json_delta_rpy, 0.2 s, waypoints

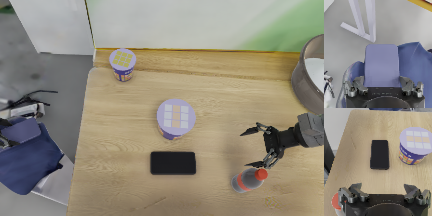R 359 -335 164, 2 57 -82, 100 -4 0, 92. L 491 428 -21, 15 -32 -94, -89 -45 2, 80. Camera 154 7 907, 43 -12 -90, -6 -99 10

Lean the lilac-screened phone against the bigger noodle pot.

{"right": {"position": {"x": -0.2, "y": 0.0, "z": 0.0}, "grip": 0.90}, "left": {"position": {"x": 1.9, "y": -1.3, "z": 3.9}, "rotation": {"roll": -0.2, "pitch": -0.4, "yaw": 0.0}, "grip": 0.65}}
